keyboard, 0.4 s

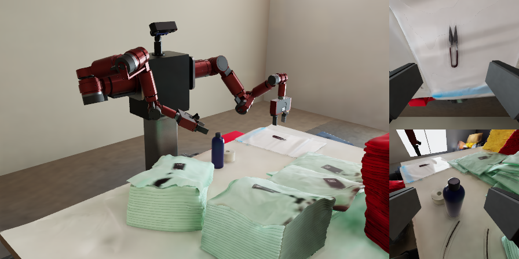R 44 636 1766, 87 47 16, 18 0 -98, 78. L 521 738 2166, 0 100 0, -74 0 -67, 78. Camera 858, 0 34 94, 100 0 0

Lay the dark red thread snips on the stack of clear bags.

esc
